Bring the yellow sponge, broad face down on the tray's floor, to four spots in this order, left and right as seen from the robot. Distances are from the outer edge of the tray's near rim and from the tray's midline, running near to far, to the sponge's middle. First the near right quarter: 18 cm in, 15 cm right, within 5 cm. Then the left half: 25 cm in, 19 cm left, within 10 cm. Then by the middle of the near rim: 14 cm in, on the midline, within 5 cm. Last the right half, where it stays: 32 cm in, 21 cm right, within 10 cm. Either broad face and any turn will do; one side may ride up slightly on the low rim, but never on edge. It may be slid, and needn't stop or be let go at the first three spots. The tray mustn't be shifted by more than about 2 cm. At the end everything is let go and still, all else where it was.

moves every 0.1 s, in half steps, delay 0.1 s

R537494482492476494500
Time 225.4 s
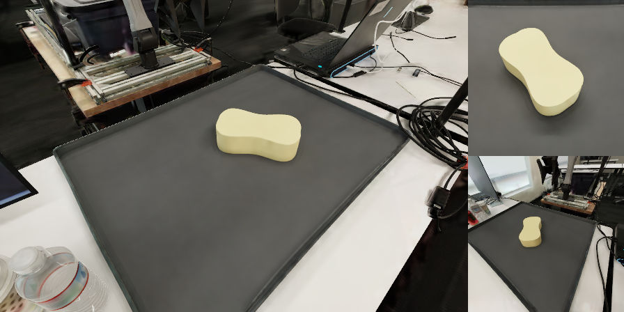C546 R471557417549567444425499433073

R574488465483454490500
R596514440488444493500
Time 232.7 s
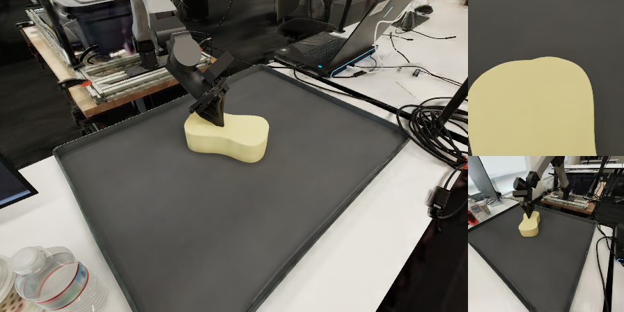C546 R488603374567568471457504410001

R335470460490550501500
R344474463490548502500
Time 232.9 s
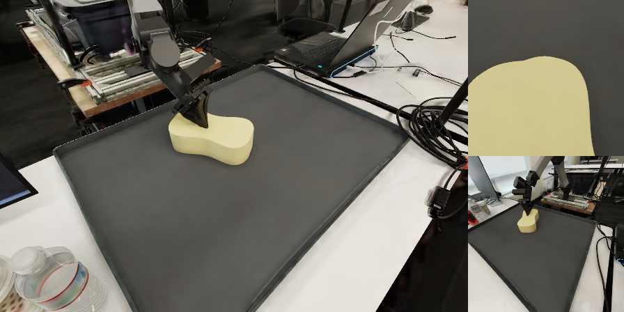C546 R478603373564568465449505414001

R351478468490548502500
R379484477493540504500
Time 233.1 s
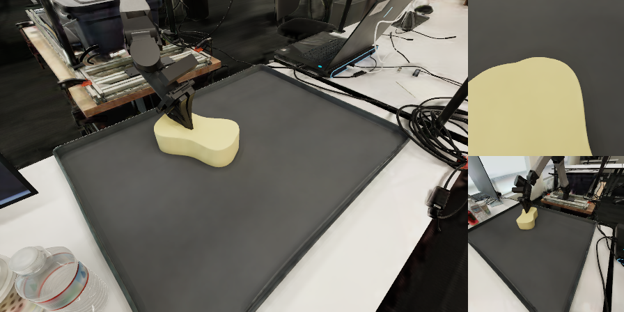C546 R469603371561568460441505419001

R400488486493532506500
R427486488493524506500
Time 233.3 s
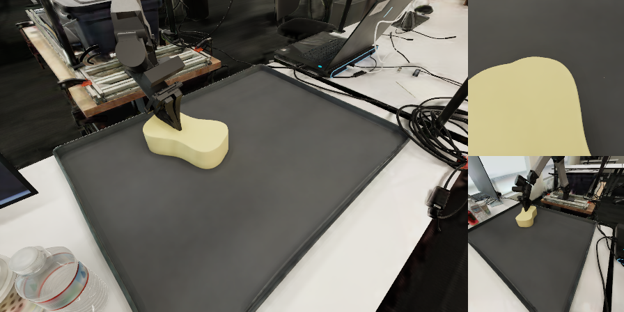C546 R462604371559568456436506424001

R442484490493520506500
R446482491494518508500
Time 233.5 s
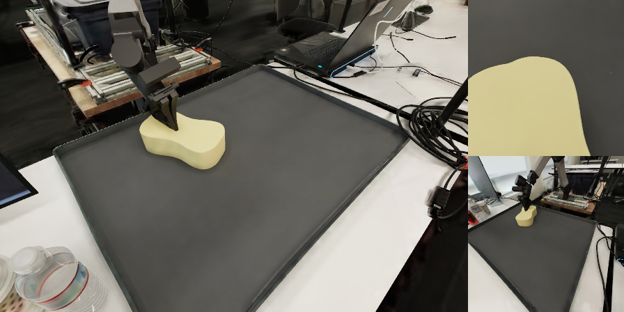C546 R461604371558568455435506425001

R446482491494518508500
R446482491494518508500
R446482491494518508500
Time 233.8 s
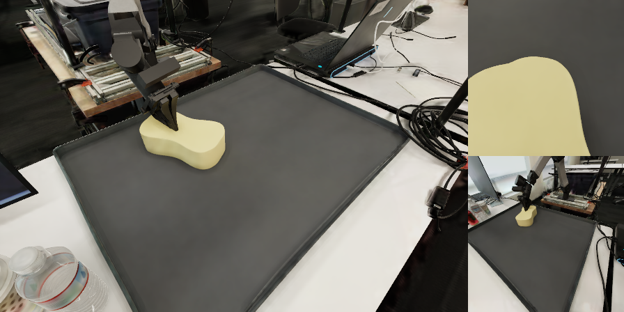C546 R461604371558568455434506425001

R452484490493514506500
R469490491495510503500
